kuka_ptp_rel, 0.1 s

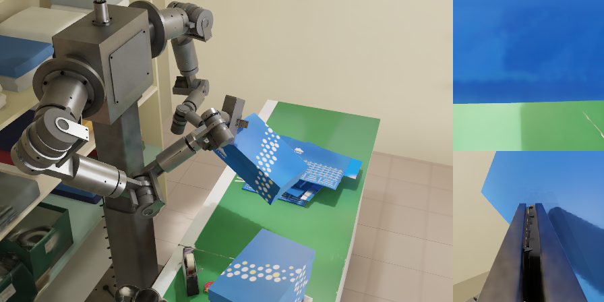R joints 133 -108 -102 -74 28 83 50, 375 168 464, 11 83 -55, -8 -55 -83, 0. L joints 92 69 -21 -105 69 66 -81, 344 181 327, 90 -36 -23, -37 -93 0, 80. Camera 910 -1471 1518, -28 78 -56, 94 34 0

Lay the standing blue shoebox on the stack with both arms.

R: PTP_REL {A1 1.52, A2 0.12, A3 0.39, A4 -2.01, A5 -2.02, A6 2.15, A7 3.19}
L: PTP_REL {A1 -2.95, A2 -0.55, A3 -0.44, A4 -0.86, A5 -3.35, A6 -2.86, A7 1.68}
L: GRIP(79.8)
